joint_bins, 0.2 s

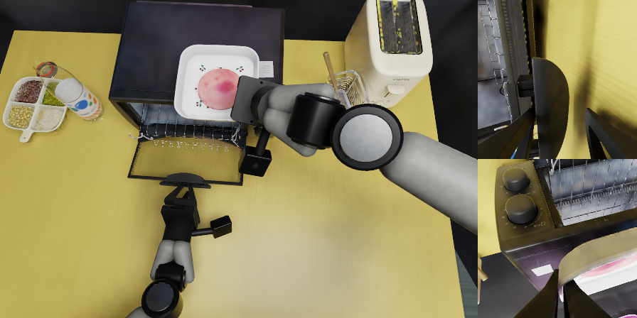R joints -53 34 -61 -105 -64 -14 -57, 520 10 245, 54 20 -82, 9 95 28, 4. L joints 22 48 -34 -121 -64 37 1, 395 157 42, 90 -4 -42, -42 1 -91, 45. Camera 278 27 703, 28 2 -96, 2 -100 -1

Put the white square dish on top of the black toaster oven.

129 107 142 168 119 107 140 0 129 128 129 128 127 128 128 127
